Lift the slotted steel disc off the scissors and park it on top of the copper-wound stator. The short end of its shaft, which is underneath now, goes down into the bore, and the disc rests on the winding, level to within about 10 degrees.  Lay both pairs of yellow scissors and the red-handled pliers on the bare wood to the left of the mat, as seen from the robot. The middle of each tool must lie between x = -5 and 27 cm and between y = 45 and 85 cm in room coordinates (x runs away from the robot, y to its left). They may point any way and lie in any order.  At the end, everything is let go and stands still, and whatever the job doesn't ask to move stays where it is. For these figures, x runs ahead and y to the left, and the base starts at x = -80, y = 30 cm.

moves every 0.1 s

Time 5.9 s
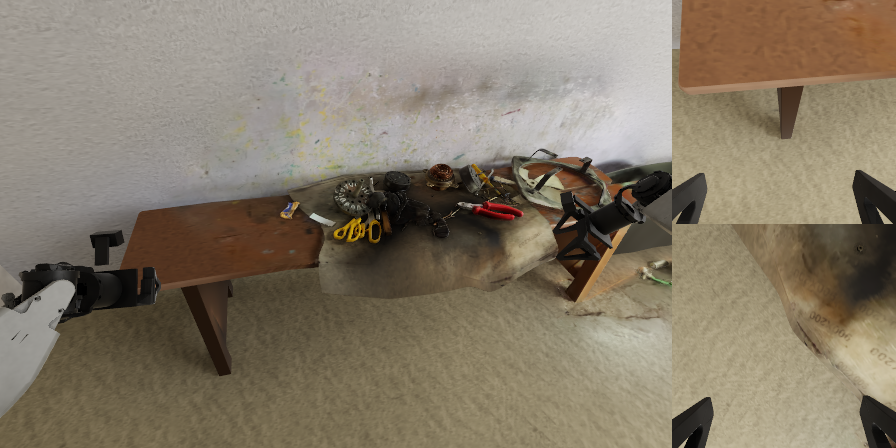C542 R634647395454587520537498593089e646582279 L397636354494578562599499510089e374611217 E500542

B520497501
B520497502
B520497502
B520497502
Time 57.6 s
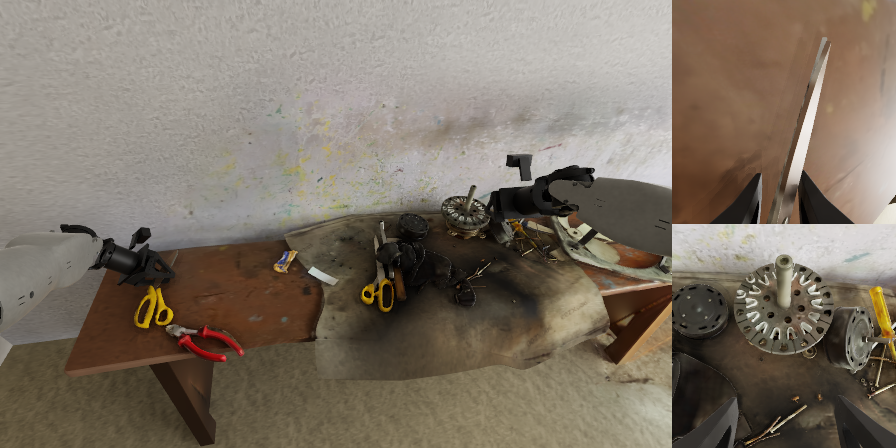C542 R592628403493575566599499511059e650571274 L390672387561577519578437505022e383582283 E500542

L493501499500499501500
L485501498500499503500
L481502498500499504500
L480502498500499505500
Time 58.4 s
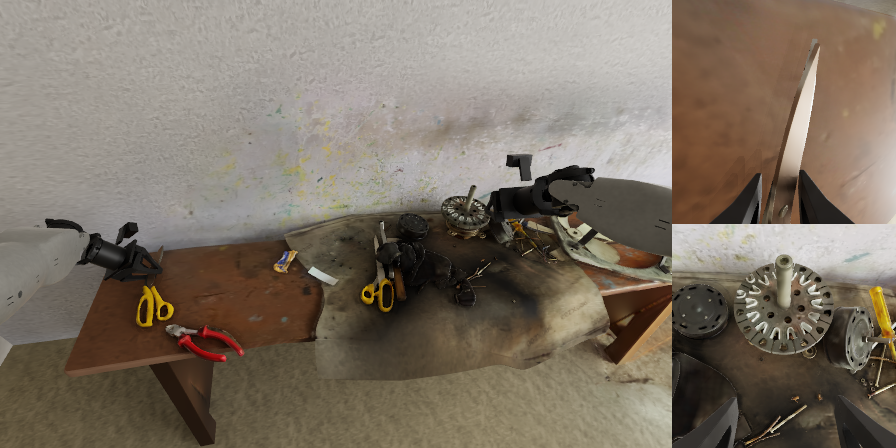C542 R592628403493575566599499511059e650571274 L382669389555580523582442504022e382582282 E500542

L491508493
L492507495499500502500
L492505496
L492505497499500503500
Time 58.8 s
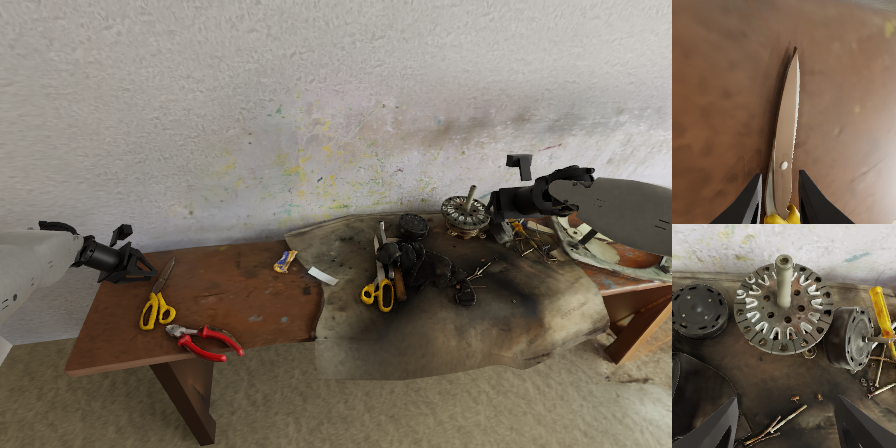C542 R592628403493575566599499511059e650571274 L379670387554581523582443505022e382582281 E500542

L494505497
L497505497
L499505497e500506498
L499505498
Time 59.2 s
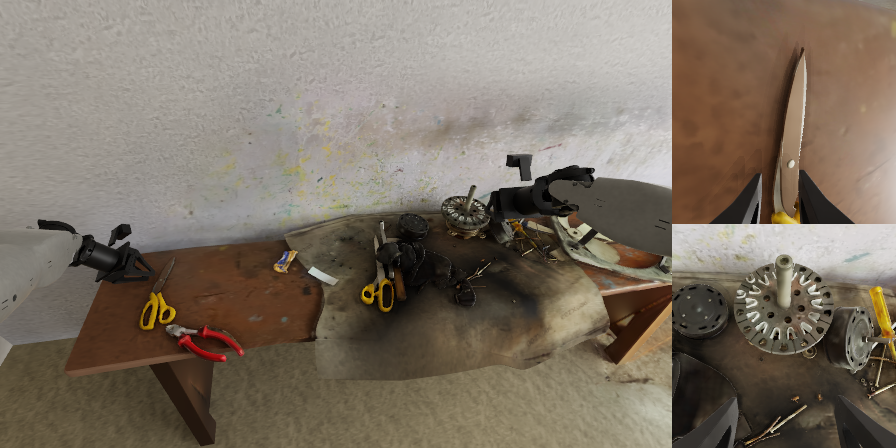C542 R592628403493575566599499511059e650571274 L378669388553582523583445505022e382583281 E500542

L500506497
L499508494
L500504498
hold
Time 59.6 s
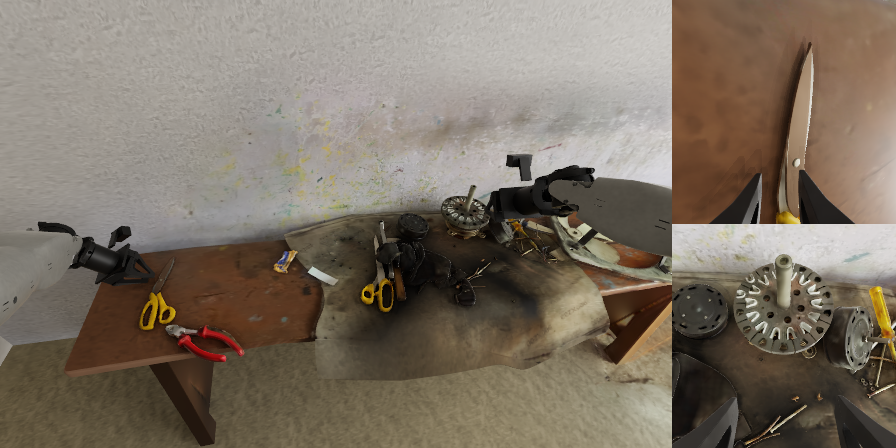C542 R592628403493575566599499511059e650571274 L377671387553582522583445506022e382583281 E500542

hold
hold
hold
hold
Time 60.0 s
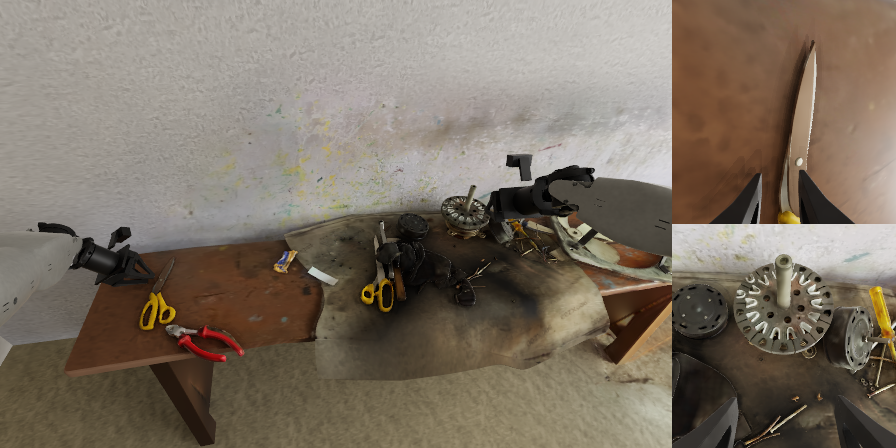C542 R592628403493575566599499511059e650571274 L377672386552582522584445506022e381583280 E500542

L501486496501495505518
L502473492502490510518
L508459487504486511540e450469444
L507456481504483514540e452474438
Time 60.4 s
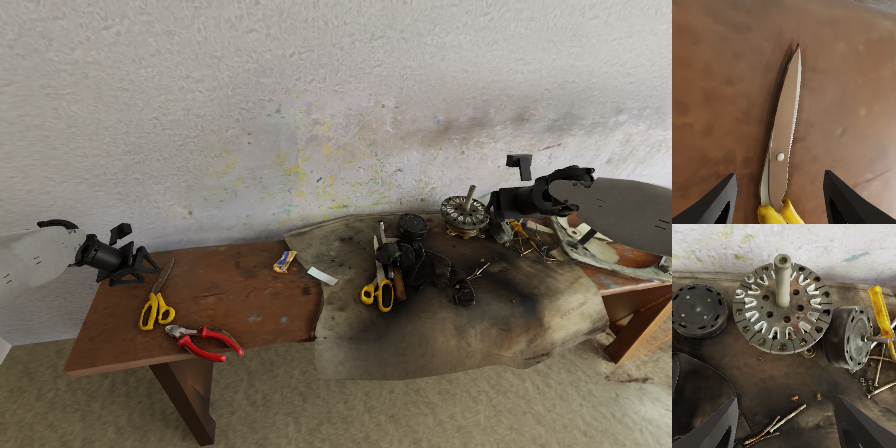C542 R592628403493575566599499511059e650571274 L379667386542586528588453512062e373577272 E500542

L515463472501480514537e458480438
L526467465499477514519e463484441
L535474460497475513507e469488446
L541480455495474513500e475492452
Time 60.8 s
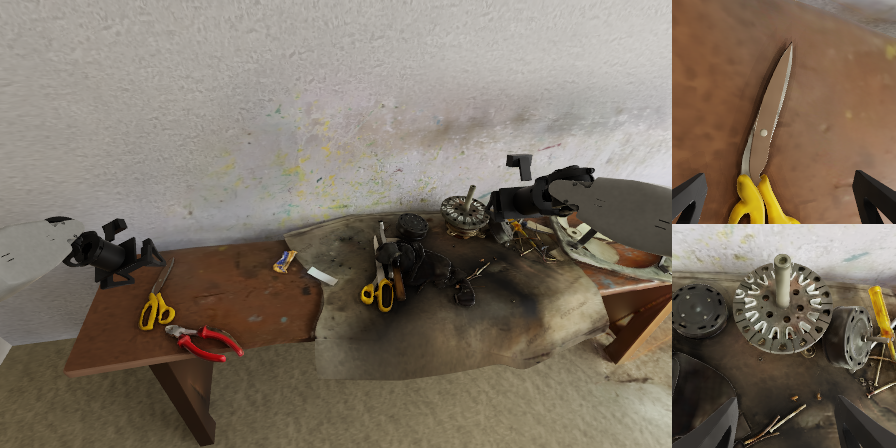C542 R592628403493575566599499511059e650571274 L383660382526589536589463526089e365574261 E500542

L546483451494473512500e483519451
L546487448493473511500e492541452
L546493444492470512500e499555454
L551496437490467513500e502557456
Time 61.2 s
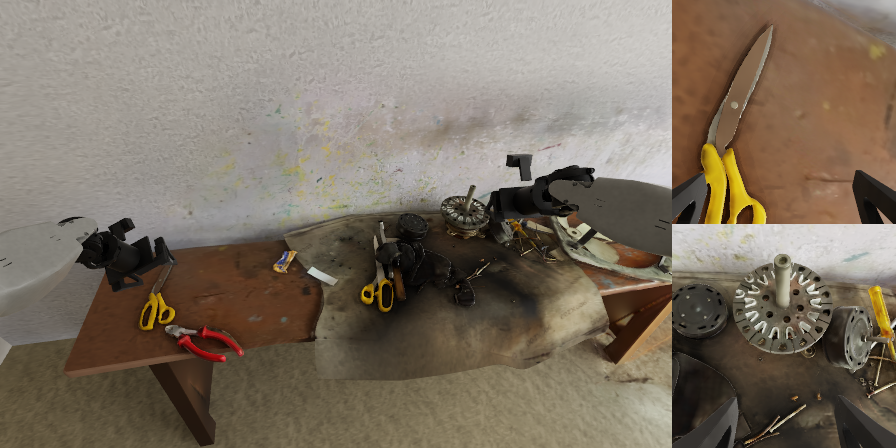C542 R592628403493575566599499511059e650571274 L391657379517590539587468537089e363578255 E500542

L544495439491470512500e502551459
L549493435494468512500e497535461
L531492448492476508500e502538467
L535494443495476508500e497523469
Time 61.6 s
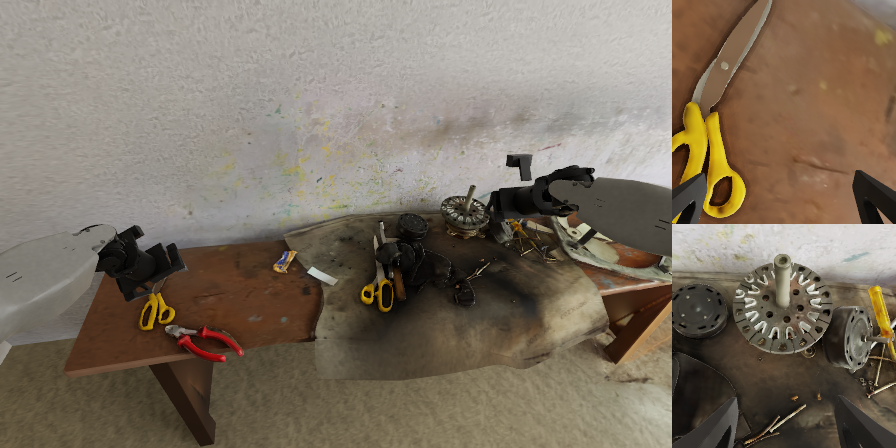C542 R592628403493575566599499511059e650571274 L398657374507591540583473548089e363584250 E500542

L527495450495479507500e497517474
L522497457496484505500e497512479
L516500468496490503500e498508485
L508503481497495501500
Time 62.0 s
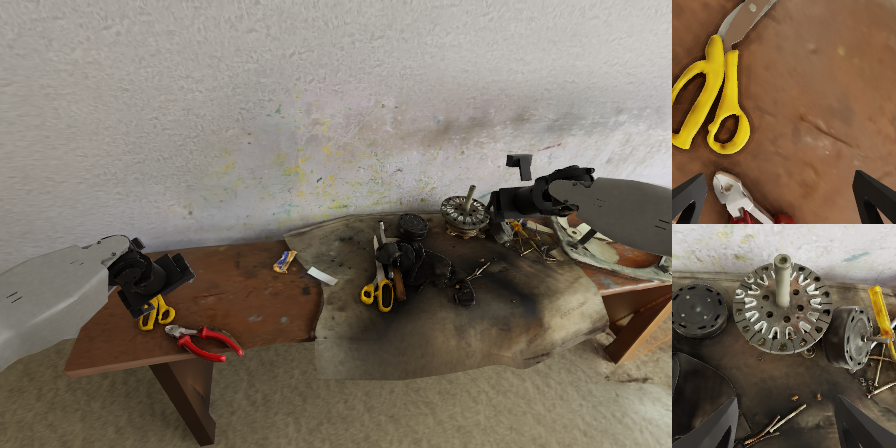C542 R592628403493575566599499511059e650571274 L404656363496593537576479561089e363587245 E500542

L501503493
L498499500
L498499500
hold
hold
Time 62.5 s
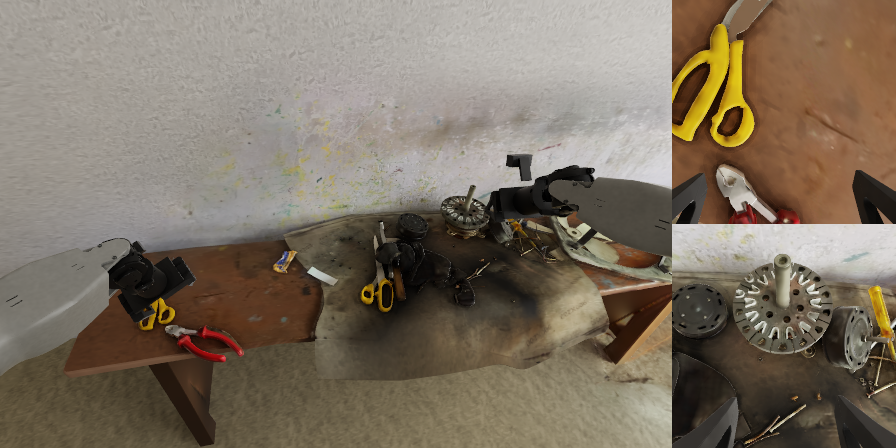C542 R592628403493575566599499511059e650571274 L404656362496593536576479562089e363588244 E500542

hold
hold
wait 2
L510501491503496501500
L510500491503496501500
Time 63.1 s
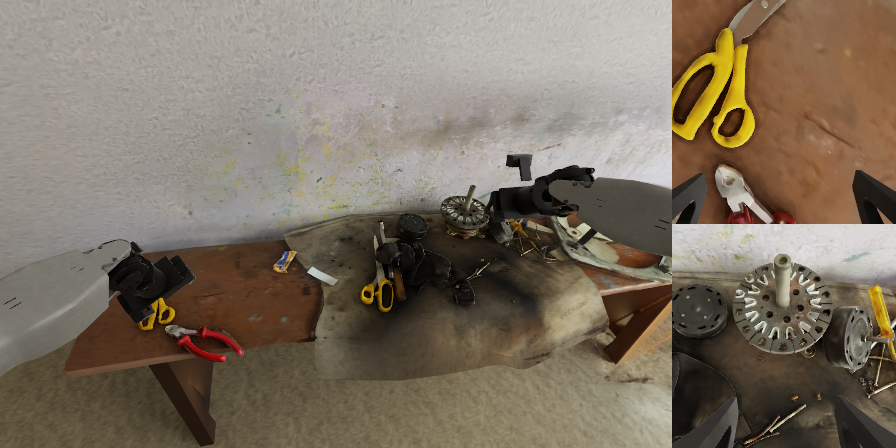C542 R592628403493575566599499511059e650571274 L405656361494592539573478564089e362587244 E500542

L507501493
hold
hold
hold
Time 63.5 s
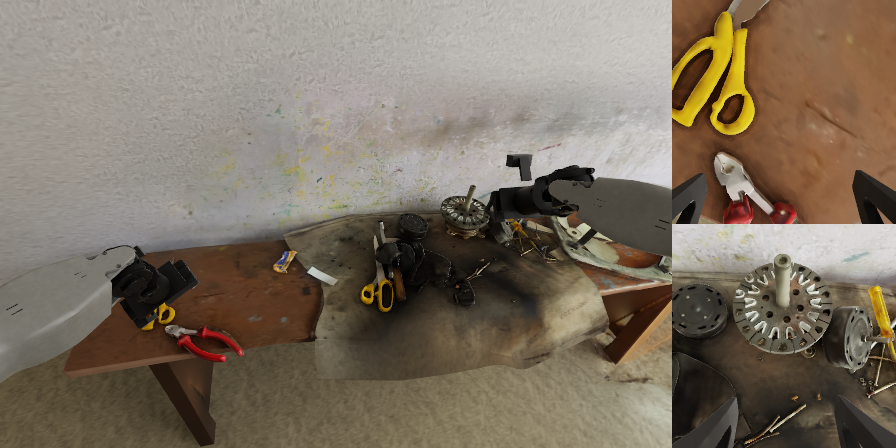C542 R592628403493575566599499511059e650571274 L406656359493592539573478564089e362586243 E500542

hold
L502500499500508502500
L503499498501516503500
L502498497502519504500
L501497496502518504500
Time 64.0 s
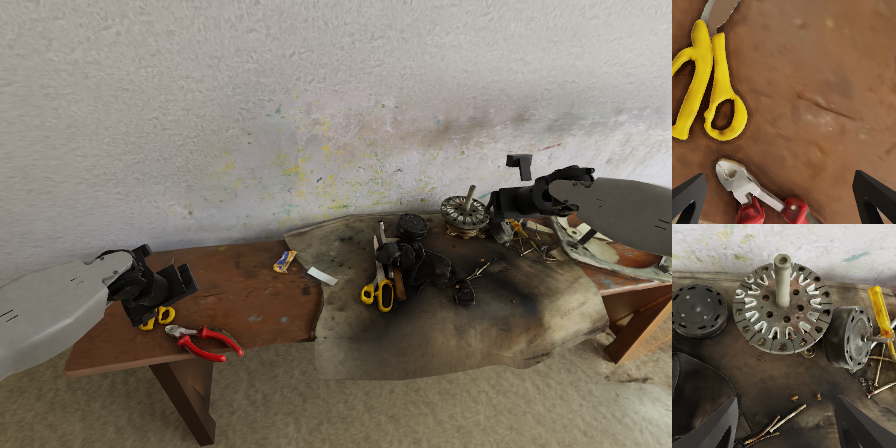C542 R592628403493575566599499511059e650571274 L407656359498591541586481547089e360585242 E500542

L502497496501518504500
L503498496501519504500
L503498497502519504500
L502498496501518504500
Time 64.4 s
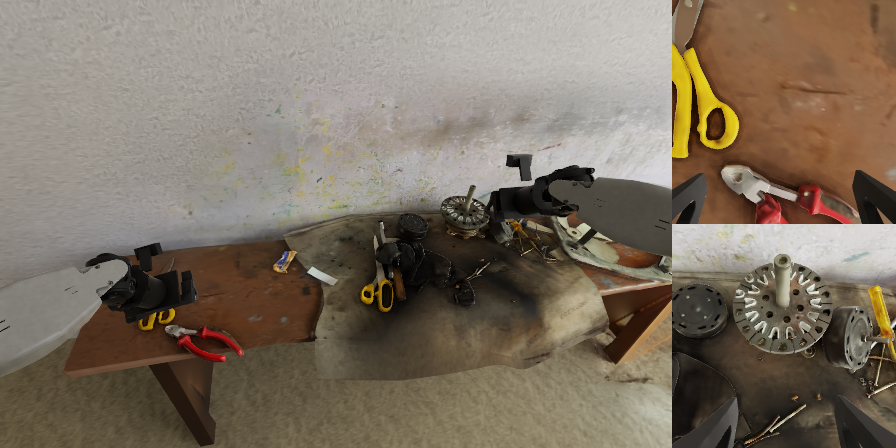C542 R592628403493575566599499511059e650571274 L409656358504590543596484524089e359582240 E500542

L502498496501518504500
L503497497502519504500
L503497496502519504500
L502498496501518504500
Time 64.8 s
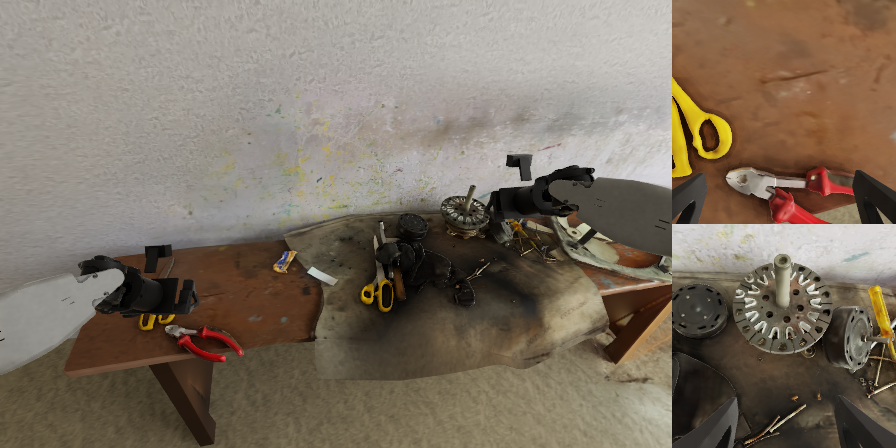C542 R592628403493575566599499511059e650571274 L410655356512590543599490493089e358579238 E500542

L501498497501518504500
L502498497501518504500
L502497497502518504500
L501498497502518504500
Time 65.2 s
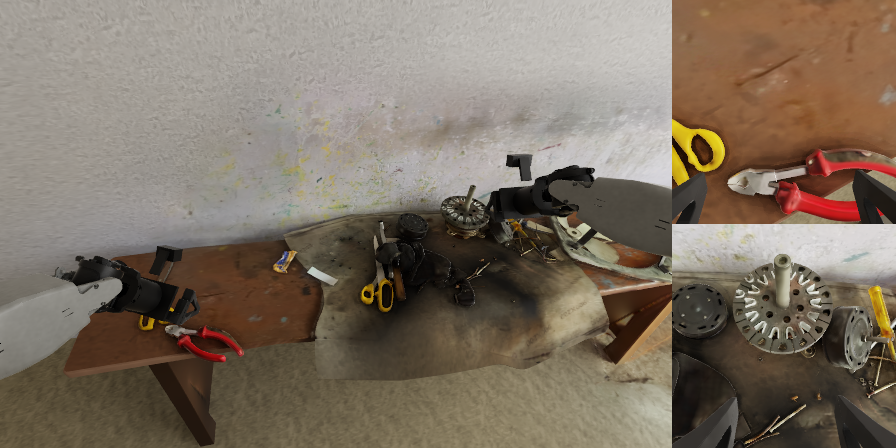C542 R592628403493575566599499511059e650571274 L412654354519589540594496465089e357578237 E500542

L500498498501518504500
L501497498501518504500
L502497499501518503500
L502497499501518501500
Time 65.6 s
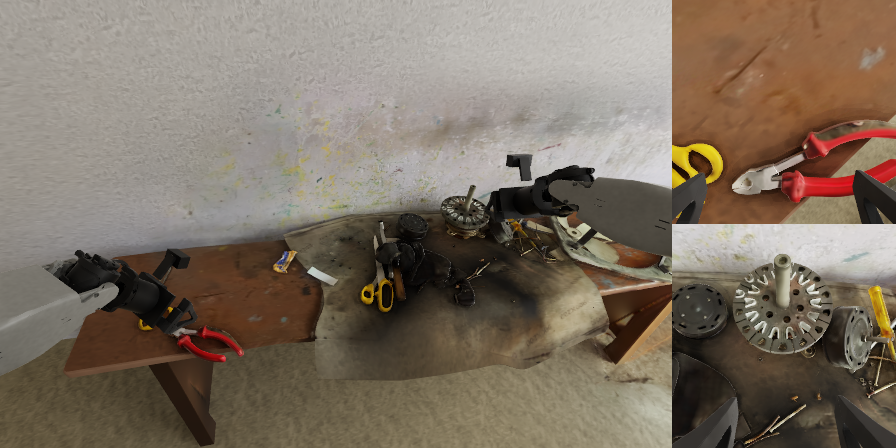C542 R592628403493575566599499511059e650571274 L414654352526590535580500441089e357576238 E500542

L501497501501518501500
L500497500500518502500
L501497501500519502500
L504497502501519501500
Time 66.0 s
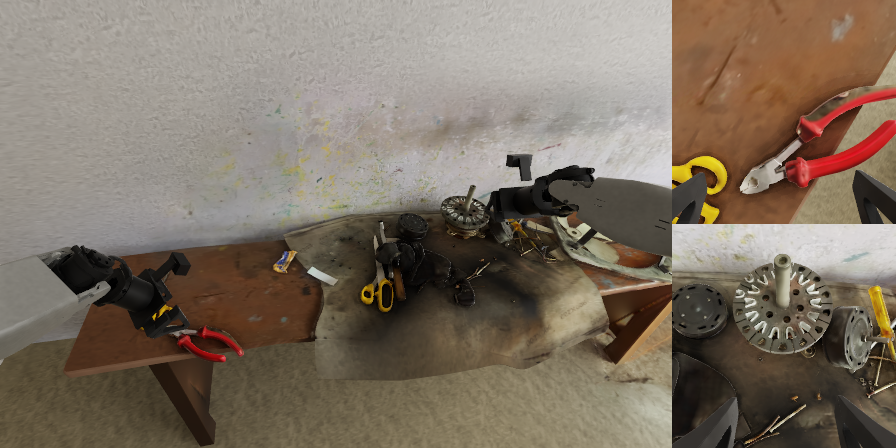C542 R592628403493575566599499511059e650571274 L413654351531591526561501421089e357575239 E500542

L505497502501519501500
L507498500500519501500
L506498501500519501500
L506498501501519501500
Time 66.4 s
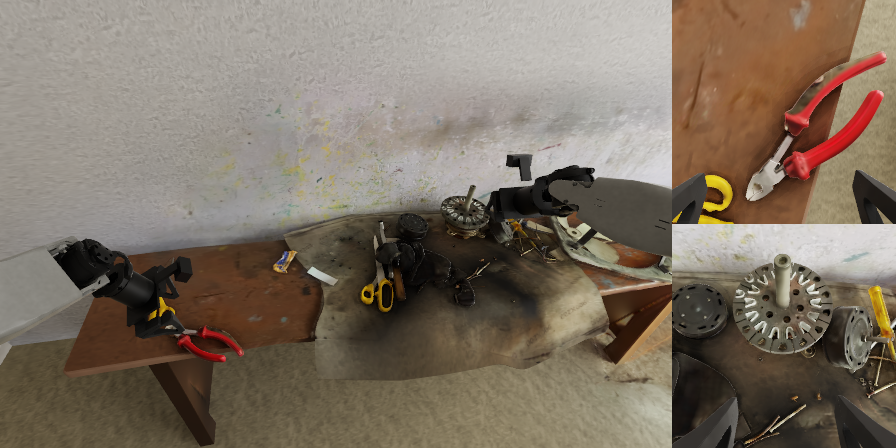C542 R592628403493575566599499511059e650571274 L414654349536592516537502407089e358575242 E500542

L506498501501519501500
L506498499500519501500
L506499500500519501500
L507499501500520500500
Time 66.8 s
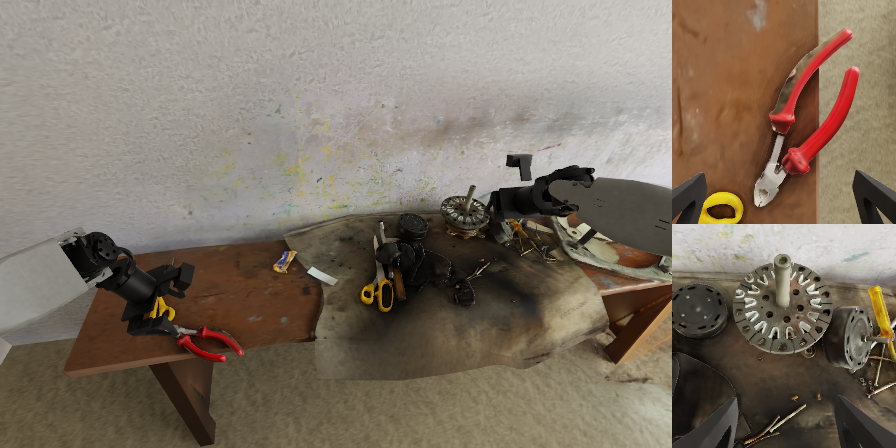C542 R592628403493575566599499511059e650571274 L415654348537593505510502401089e359576246 E500542

L507499500500520501500
L507499500500519501500
L507498500500519501500
L506499500500520501500
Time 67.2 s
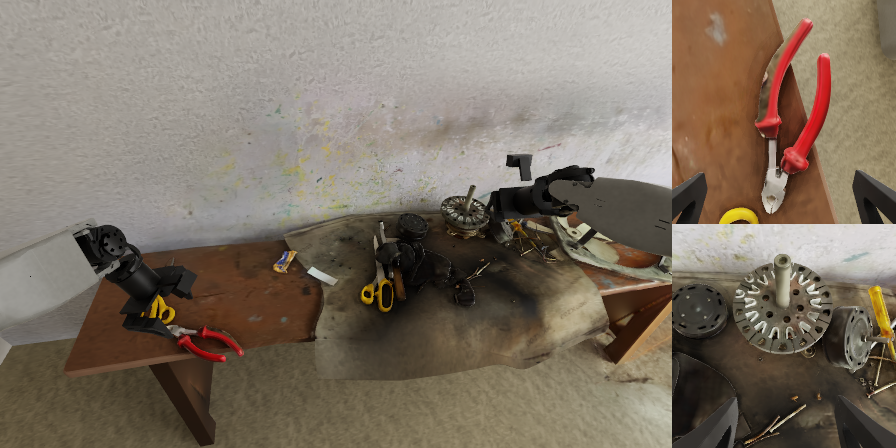C542 R592628403493575566599499511059e650571274 L416654346535594494482501402089e361577250 E500542

L506500499500520501500
L506500499500519501500
L505499500500511500500
L505499502500504500500
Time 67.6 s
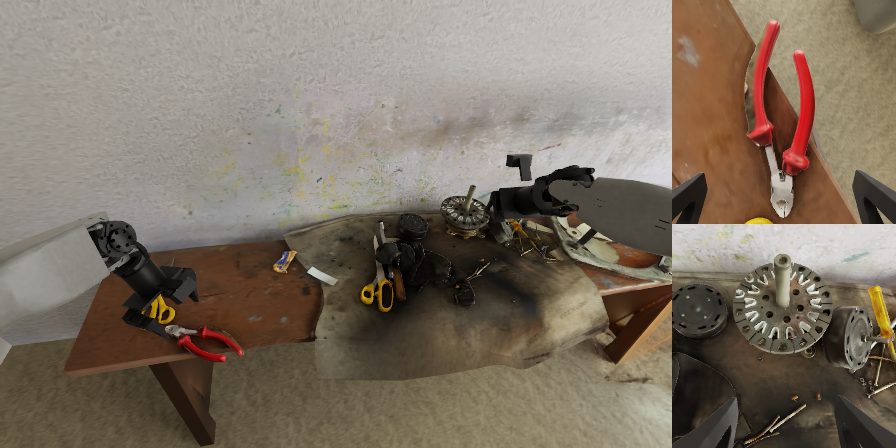C542 R592628403493575566599499511059e650571274 L417653345532594487463500407089e362577253 E500542

L502500502
L502500501
L503500501
L503501500
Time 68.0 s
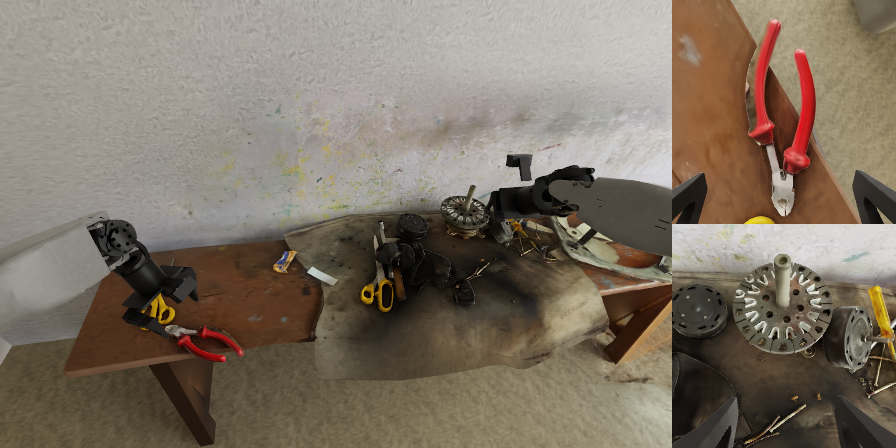C542 R592628403493575566599499511059e650571274 L417653346532594487463500407089e363577254 E500542

L503500500
hold
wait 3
L508511496
L517521492500502500500
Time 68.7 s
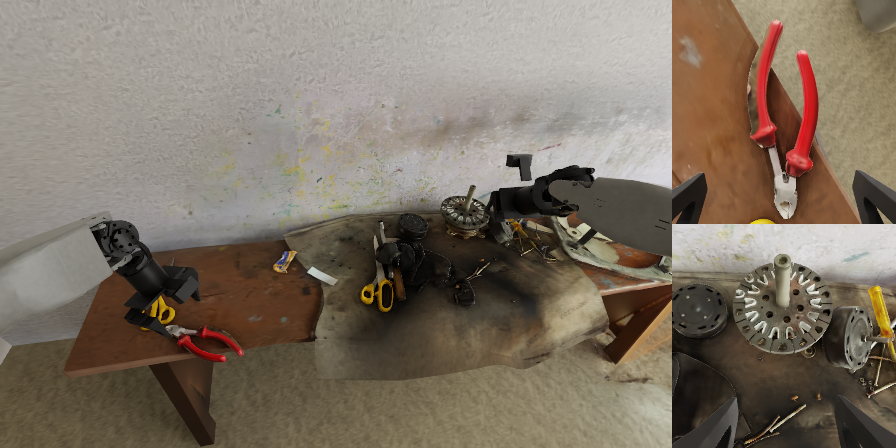C542 R592628403493575566599499511059e650571274 L419655346531594488462501408089e363578254 E500542

L522528490500503500500
L522529489499504499500
L513519493
L505516497
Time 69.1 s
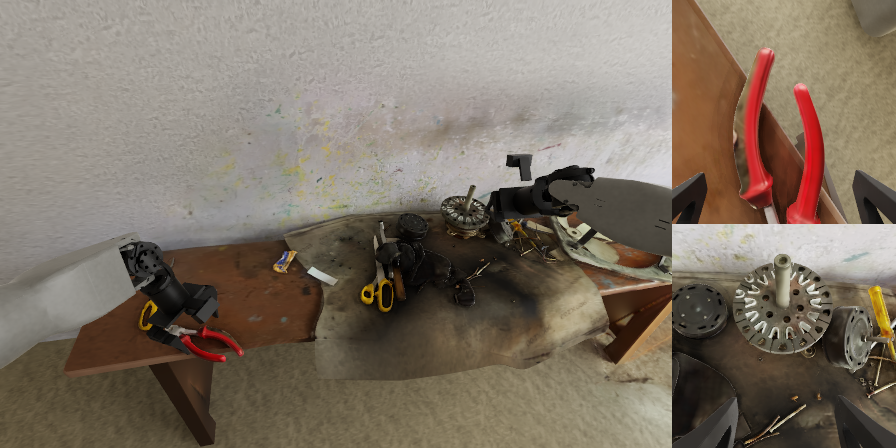C542 R592628403493575566599499511059e650571274 L426664342531594485458500409089e365582256 E500542

L501517499
L500518500
L502517498
L503511498
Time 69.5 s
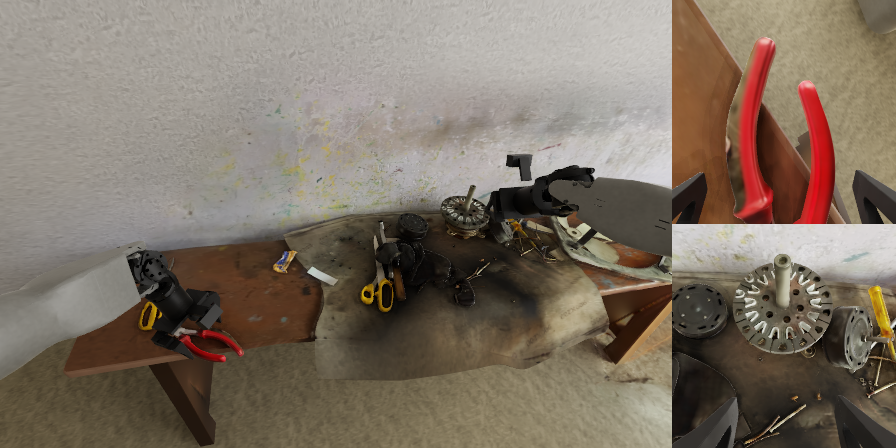C542 R592628403493575566599499511059e650571274 L426670343531594486458500409089e366584257 E500542

L501508499
L499508500
L499509499
L500509498
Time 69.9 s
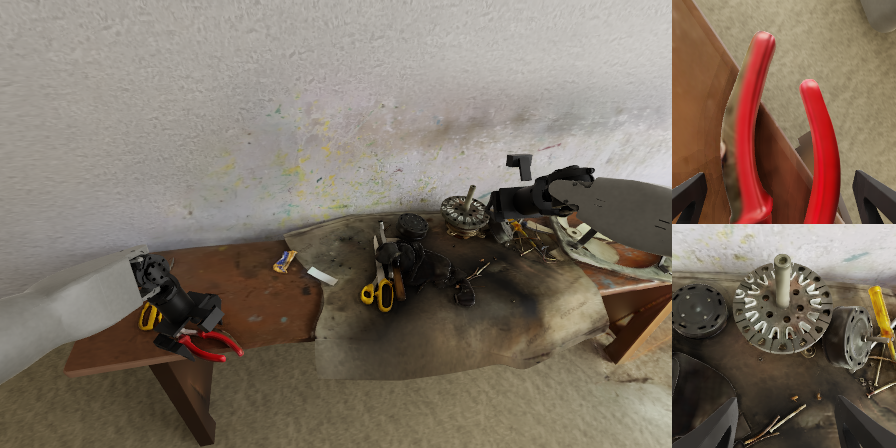C542 R592628403493575566599499511059e650571274 L426672343531594486458500409089e366585257 E500542

L501509499
L500509500
L500506499500500500460
L500503499500500500460
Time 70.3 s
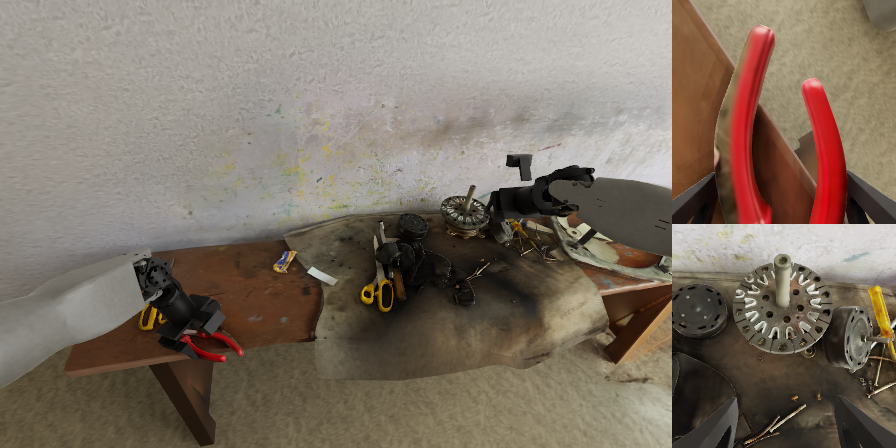C542 R592628403493575566599499511059e650571274 L426674343531594486458500409072e367585257 E500542

L500501499500499500460
L500501500500499500460
L500501500500499500460
L500501500500500500460
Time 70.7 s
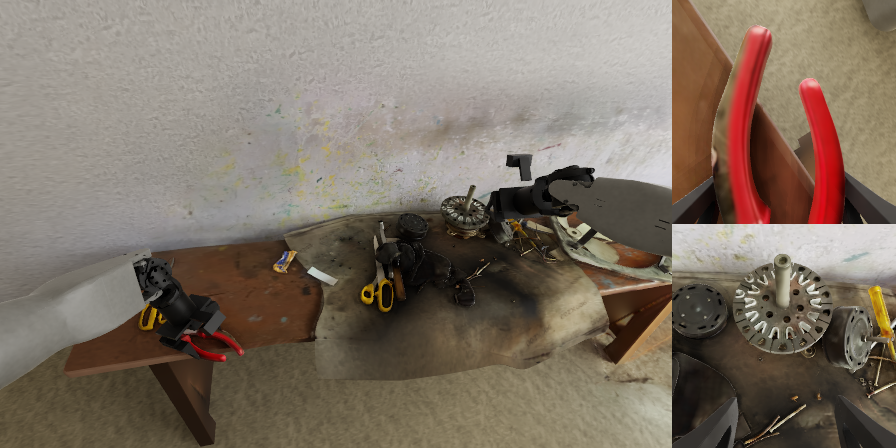C542 R592628403493575566599499511059e650571274 L426674343531594486458500409069e367585258 E500542

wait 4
L508490503
L516479506
L524478513500499500490
L531478522502497499490
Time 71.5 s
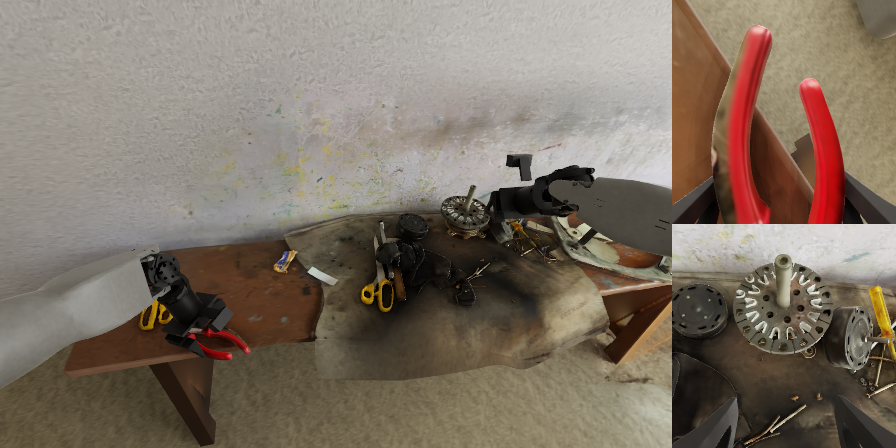C542 R592628403493575566599499511059e650571274 L431672343530594485460498408069e369586260 E500542

L532484528502496499490
L531490527501496499490
L531493527501496499490
L530492527501496499490
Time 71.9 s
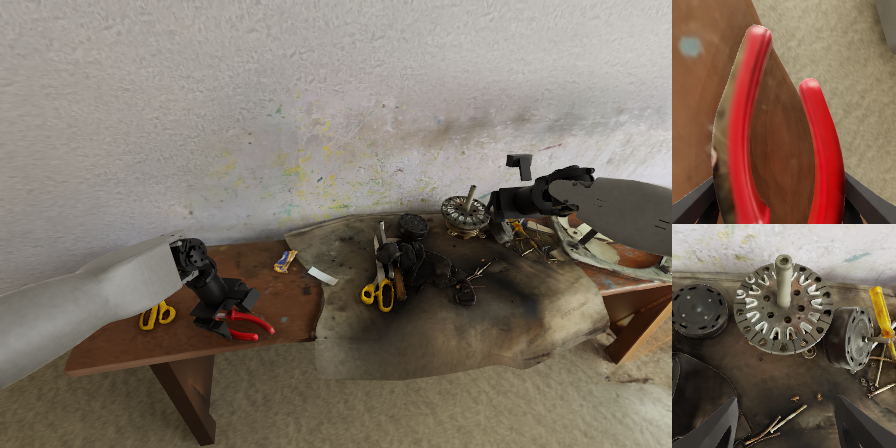C542 R592628403493575566599499511059e650571274 L443670352531594487466498406069e375589268 E500542

L530491527501496499490e520512521
L528491526501496499490e520512519
L520494517
L514502510
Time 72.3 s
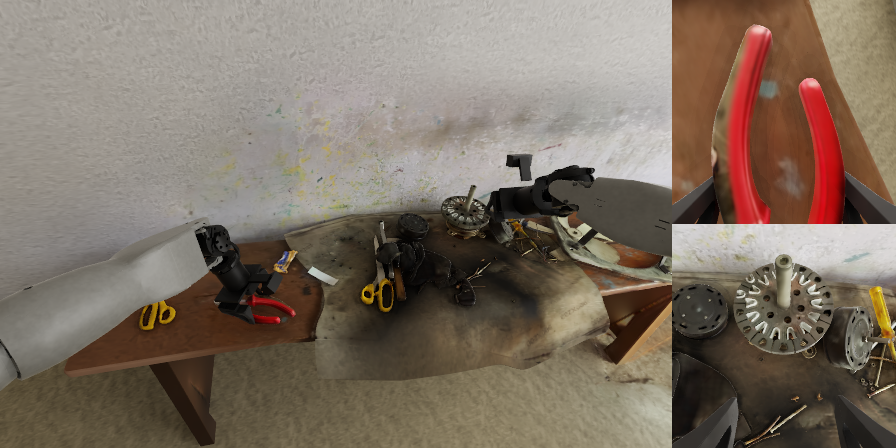C542 R592628403493575566599499511059e650571274 L453669360533594489470500405069e382593275 E500542

L511503510500499500490
L509503511
L508504509
L507504506
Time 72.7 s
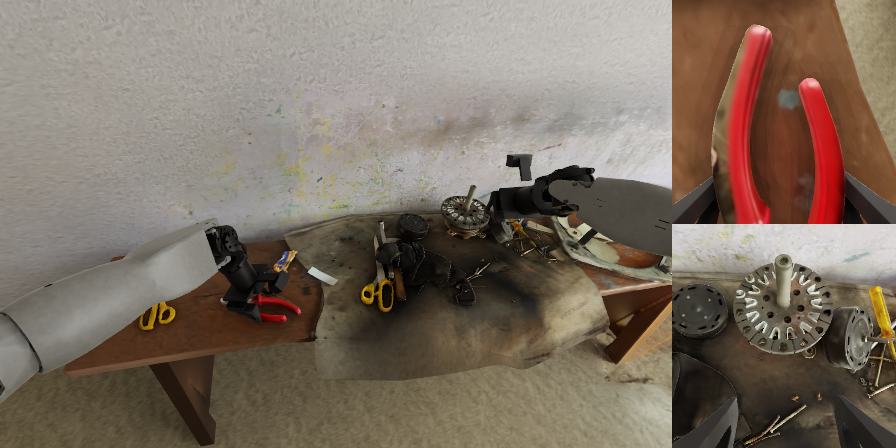C542 R592628403493575566599499511059e650571274 L455672363532594490471499404069e385594277 E500542

L505503505
L503502504
L502500504
L501500503
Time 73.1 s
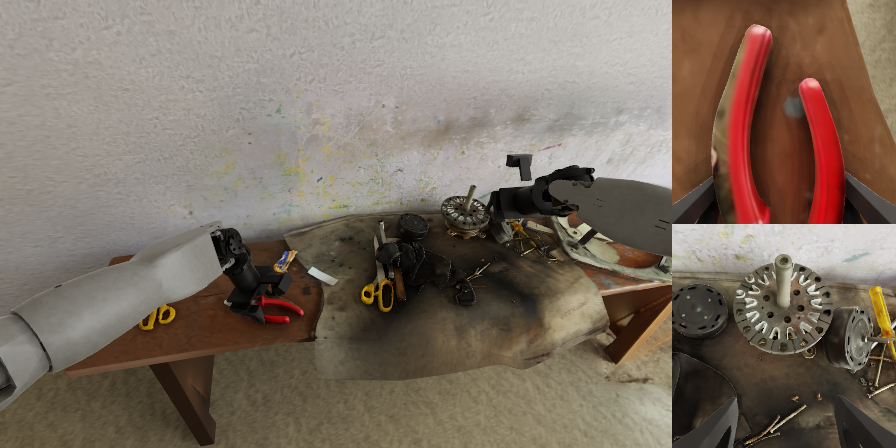C542 R592628403493575566599499511059e650571274 L456674364532594489471499404069e386596278 E500542

L501502503
L501502502
L501501502
L501499502
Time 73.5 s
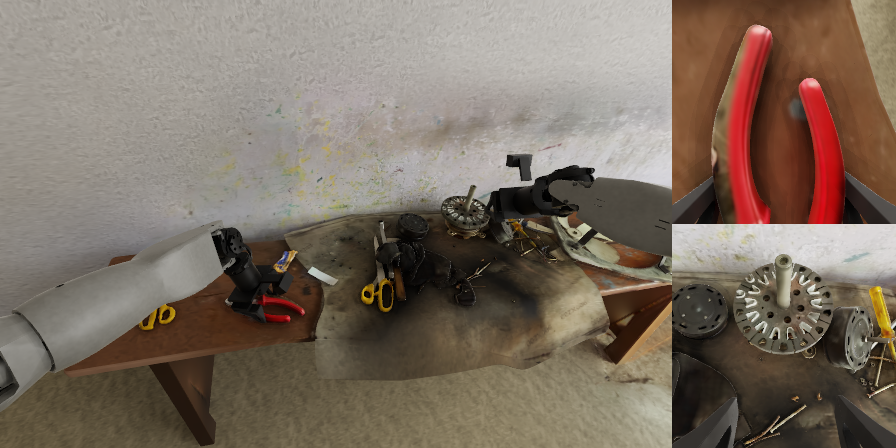C542 R592628403493575566599499511059e650571274 L457674364533594490471500404069e387596279 E500542

hold
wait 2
L500499501500500500522
L500499501500500500522
L500500500500500500520
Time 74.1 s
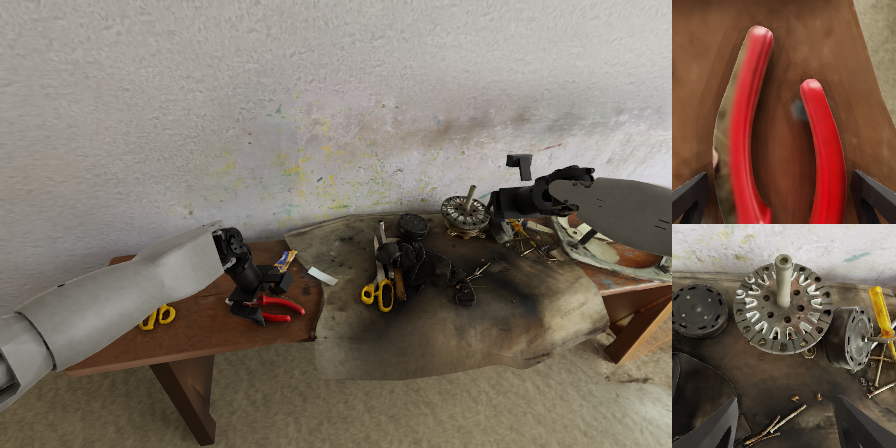C542 R592628403493575566599499511059e650571274 L457675365533594490471500404088e387596279 E500542

hold
hold
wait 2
L500485500
L502471500
